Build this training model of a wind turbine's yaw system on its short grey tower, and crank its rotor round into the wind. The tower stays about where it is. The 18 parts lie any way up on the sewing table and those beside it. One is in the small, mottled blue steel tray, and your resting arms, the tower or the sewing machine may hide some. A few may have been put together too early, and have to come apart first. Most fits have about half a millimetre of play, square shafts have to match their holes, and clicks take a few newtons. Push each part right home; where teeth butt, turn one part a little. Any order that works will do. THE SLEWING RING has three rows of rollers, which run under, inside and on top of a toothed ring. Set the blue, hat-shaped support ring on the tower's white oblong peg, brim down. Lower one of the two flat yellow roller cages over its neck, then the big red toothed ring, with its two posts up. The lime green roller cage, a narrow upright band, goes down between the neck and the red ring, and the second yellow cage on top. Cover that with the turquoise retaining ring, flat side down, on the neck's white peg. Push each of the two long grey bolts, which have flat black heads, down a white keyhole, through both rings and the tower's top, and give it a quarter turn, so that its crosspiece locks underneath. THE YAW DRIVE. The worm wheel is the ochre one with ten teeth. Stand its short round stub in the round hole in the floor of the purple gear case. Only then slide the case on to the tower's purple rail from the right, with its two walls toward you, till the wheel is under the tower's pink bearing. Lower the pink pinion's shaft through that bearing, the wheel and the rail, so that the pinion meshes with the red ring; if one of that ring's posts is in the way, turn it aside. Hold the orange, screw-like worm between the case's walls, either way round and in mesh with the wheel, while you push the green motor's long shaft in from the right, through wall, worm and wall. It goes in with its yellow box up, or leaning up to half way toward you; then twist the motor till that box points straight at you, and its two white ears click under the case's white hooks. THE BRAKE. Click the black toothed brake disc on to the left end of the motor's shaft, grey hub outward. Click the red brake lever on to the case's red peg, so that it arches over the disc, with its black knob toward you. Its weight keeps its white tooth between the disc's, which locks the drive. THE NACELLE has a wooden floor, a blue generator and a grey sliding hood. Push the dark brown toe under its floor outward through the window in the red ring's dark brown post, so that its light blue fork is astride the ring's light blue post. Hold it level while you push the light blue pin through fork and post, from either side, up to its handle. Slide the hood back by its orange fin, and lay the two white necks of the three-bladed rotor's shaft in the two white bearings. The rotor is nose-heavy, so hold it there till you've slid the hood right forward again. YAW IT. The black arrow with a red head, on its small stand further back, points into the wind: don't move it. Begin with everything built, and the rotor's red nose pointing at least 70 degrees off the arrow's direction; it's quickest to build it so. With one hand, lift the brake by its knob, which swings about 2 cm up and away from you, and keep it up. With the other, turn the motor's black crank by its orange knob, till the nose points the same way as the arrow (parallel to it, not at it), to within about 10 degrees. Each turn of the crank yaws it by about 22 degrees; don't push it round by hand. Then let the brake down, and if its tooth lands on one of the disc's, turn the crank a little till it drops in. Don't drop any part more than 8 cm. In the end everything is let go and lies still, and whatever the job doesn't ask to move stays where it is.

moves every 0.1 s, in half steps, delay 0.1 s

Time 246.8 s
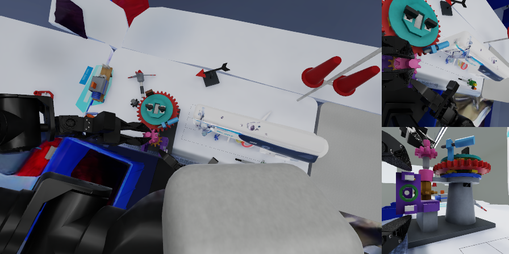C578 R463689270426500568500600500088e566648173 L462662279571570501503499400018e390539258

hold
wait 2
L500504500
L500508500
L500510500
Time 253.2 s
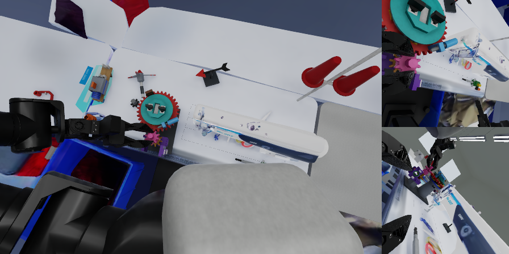C578 R548682227440496580563558551088e595614145 L462670278571570501502499400029e385548259

R516496459510494483500e493490489
R508500483504498493500e497498497
R503502497
hold
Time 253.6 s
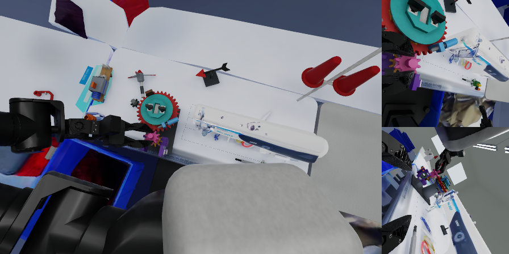C578 R551681221437497577567547557088e594612143 L462670278571570501502499400029e385548259

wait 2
R503504503505496495500e502506506
R515512517515482479500e512520522
R538524535529466459500e524538543
R573538557538454442500e536548567
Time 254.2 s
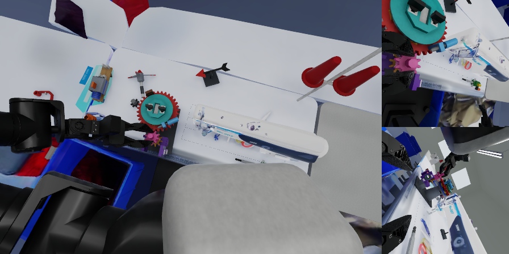C578 R552683222429498571565537566088e596615146 L462670278571570501502499400029e385548259

R607552569539450430500e543552584
R637558578536454424500e547544593
R658552580528464426500e546532593
R657538576518472435500e541520584
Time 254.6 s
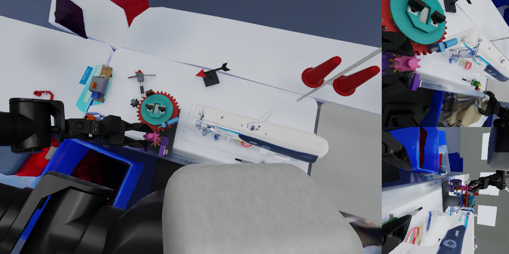C578 R572694232413523544543491590088e604624161 L462670278571570501502499400029e385548259

R635520563511482449500e533510568
R590504544508492469500e520504542
R541500520505498488500e509500518
R510500506
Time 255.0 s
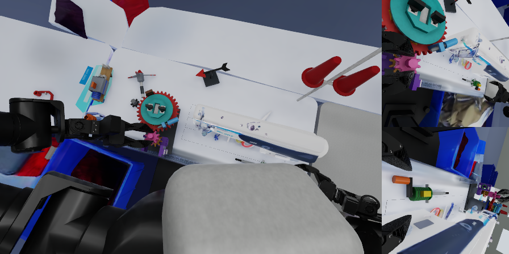C578 R594698242419546537527473593088e609626172 L462670278571570501502499400029e385548259

hold
hold
hold
R497502503498500499461
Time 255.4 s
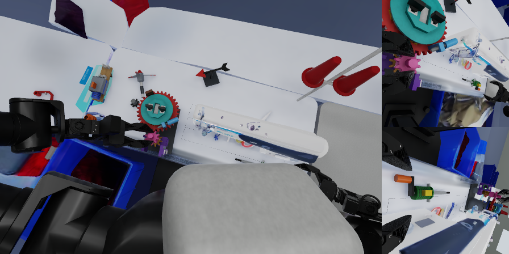C578 R595698243419546536526473593088e610626173 L462670278571570501502499400029e385548259

R491504505498502499461
R486504504500500500466
R486506504500500500483
R482510509
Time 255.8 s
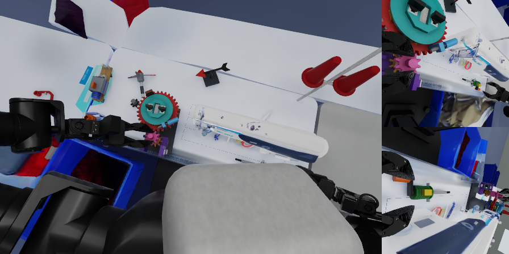C578 R593699244420547537527473593051e609626172 L462670278571570501502499400029e385548259

R476512511
R473512509
R476510511
R483508507
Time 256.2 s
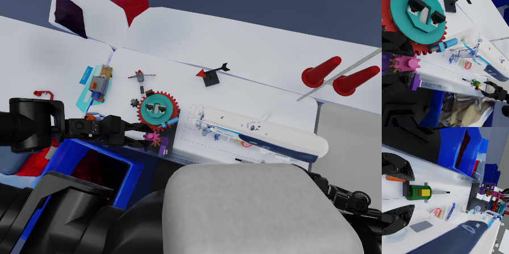C578 R589702245420547537527473593050e608627172 L462670278571570501502499400029e385548259

R486508508
R484508508
R482508509
R483508507
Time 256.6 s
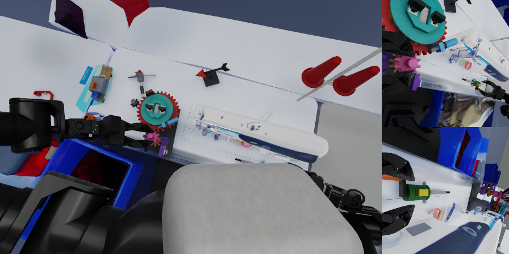C578 R586703247420547537527473593050e607628172 L462670278571570501502499400029e385548259

R483508507
R485506506
R487504506
R489504505
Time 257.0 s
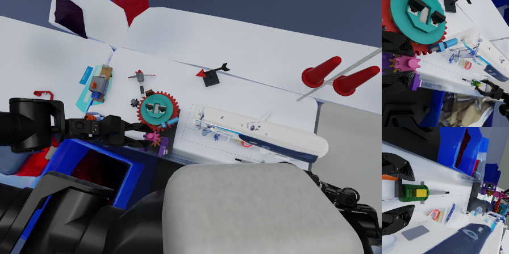C578 R583705248420547537527473593050e606629172 L462670278571570501502499400029e385548259

R491504505
R491504505
R491504505
R491504505
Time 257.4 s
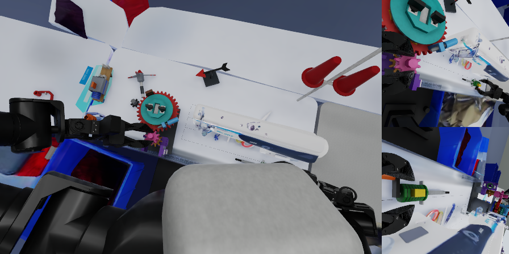C578 R582706248420547537527473593050e605630173 L462670278571570501502499400029e385548259

R491504505
R491502505
R491502505
R493504504
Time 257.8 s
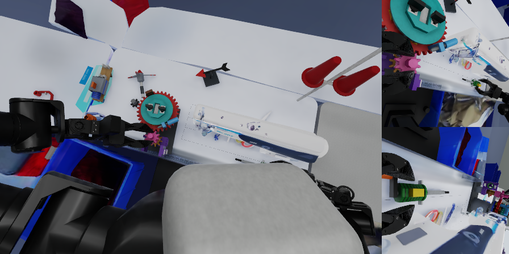C578 R581706249420547537527473593050e604631173 L462670278571570501502499400029e385548259

R494504502
R494502502
R494504502
R492504502
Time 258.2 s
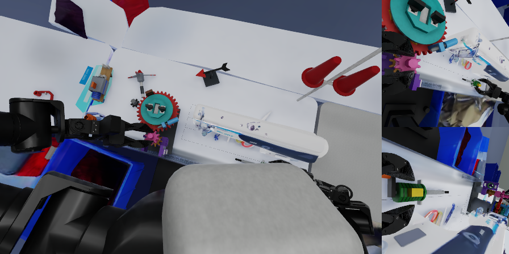C578 R580707250420547537527473593050e604631173 L462670278571570501502499400029e385548259

R491504505
R493504504
R496500501500500500475
R498500501500500500475
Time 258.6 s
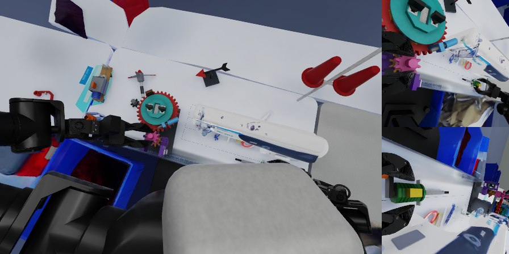C578 R579708250420547537527473593047e603632173 L462670278571570501502499400029e385548259

R498500501500500500480
R500500500500500500487
R500500500500500500487
R500500500500500500487
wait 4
L483492498498498501500e505486497
L446474500497492505500e516454483
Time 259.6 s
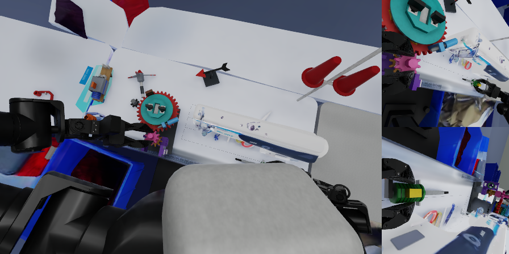C578 R578707250420547537527473593038e603632173 L461670278571570501502499400029e386547259

L422452504498486507500e527428470
L433454505500486506500e527436470
L468476502499492502500e514468484
L495490497
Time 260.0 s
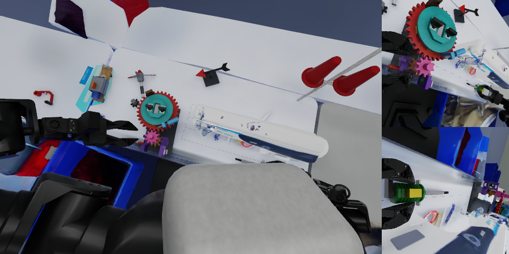C578 R578707250420547537527473593038e603632173 L449664280567574506510498401029e389537255

L508494498
L508494498
L508494498
L508494498
L506496498
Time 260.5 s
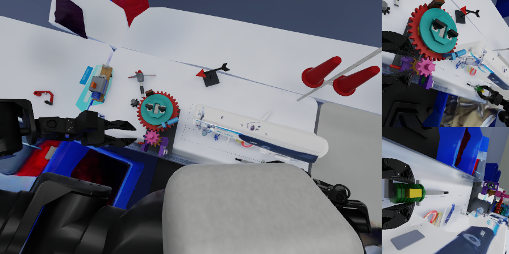C578 R578707250420547537527473593038e603632173 L448663280568574506511498401029e390536255

L504498499
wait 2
L497500505502496499500e497502497
L483502521504486499500e490504486
L461506539506474498500e481510474
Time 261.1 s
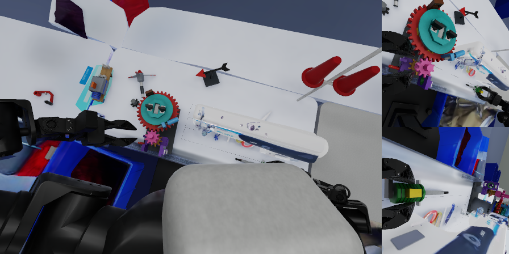C578 R578707250420547537527473593038e603632173 L448663281568573508513498401029e389537254

L437510558508462500500e473516462
L415512568508452500500e467524453
L398518568508444498500e463532446
L384526562507440496500e460542444
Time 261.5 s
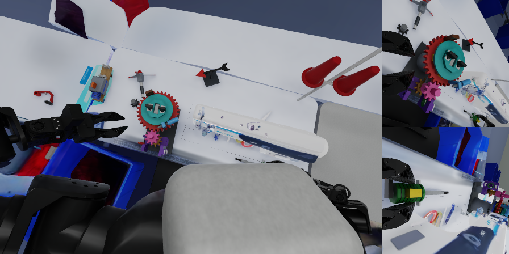C578 R578707250420547537527473593038e603632173 L435664293563571531541503409029e384541246

L377536549505438495500e461552446
L372548534503438495500e464558450
L376558516501440496500e467562455
L385568502499444496500e473566460
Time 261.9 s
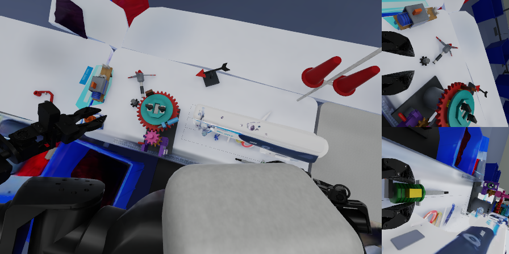C578 R578707250420547537527473593038e603632173 L411672303546568558576504435029e377550236

L396574490497450497500e477566469
L410574482495454497500e482562478
L423572477493460498500e486556485
L439566475493470498500e490550492
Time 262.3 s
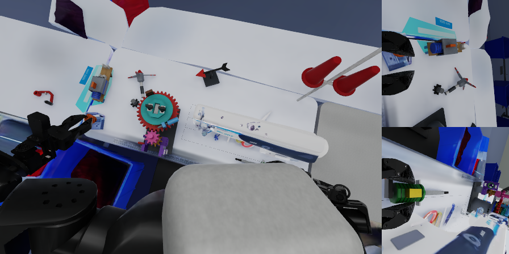C578 R578707250420547537527473593038e603632173 L390685302525568569594501465029e373562230

L451556478494476500500e493542498
L464544483494482502500e496530499
L480526489496490501500e498518499
L492512494e500508500
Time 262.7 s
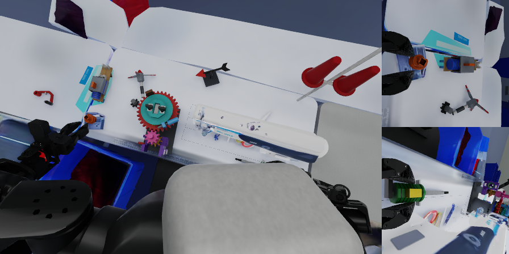C578 R578707250420547537527473593038e603632173 L382695298514571569598499481029e371569229

L495504497
L498502499
L498502499
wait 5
L501506502500500500531
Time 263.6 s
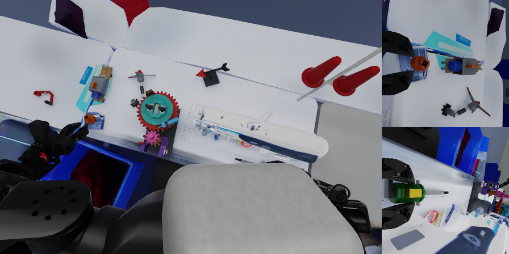C578 R578707250420547537527473593038e603632173 L381696298513571569598499482029e371570229

L500510506500500500531
L503510512500500500524
L504508514500500500509
L504518522
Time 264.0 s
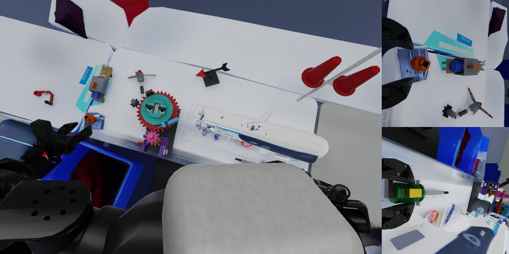C578 R578707250420547537527473593038e603632173 L381698298513572569598500482058e371572231

L504524532
L508524531
L505518519
L504516515
